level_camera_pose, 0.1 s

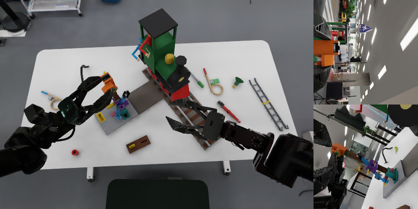R 33 597 229, -90 17 40, -30 43 -85, 40. L -162 563 307, 79 -26 56, 58 0 -82, 48. Camera 856, -1 92 39, 100 1 0
R508649307410517540470543415040 L459641327579474556558500418048

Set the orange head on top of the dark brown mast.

R508649307410517540470543415041 L460642327579474556558500418003
